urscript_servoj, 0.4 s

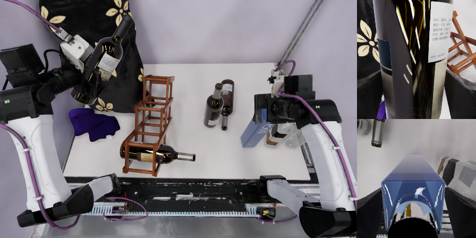R joints 2 62 72 -64 -1 0, 239 -293 240, 57 3 -82, 5 -100 0, 83. L joints 14 69 101 -61 41 37, 293 283 426, 80 -48 -36, -58 -77 -27, 75. Camera -112 13 853, 49 3 -87, 1 -100 -3
servoj([0.0347, 1.0846, 1.2528, -1.1233, -0.0090, -0.0039]) # right
rq_move(3) # right
servoj([0.2468, 1.2101, 1.7669, -1.0578, 0.7139, 0.6479]) # left
rq_move(29) # left

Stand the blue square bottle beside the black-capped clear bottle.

servoj([0.0283, 0.9579, 1.3011, -1.2932, -0.0153, -0.0046]) # right
rq_move(0) # right
rq_move(151) # left
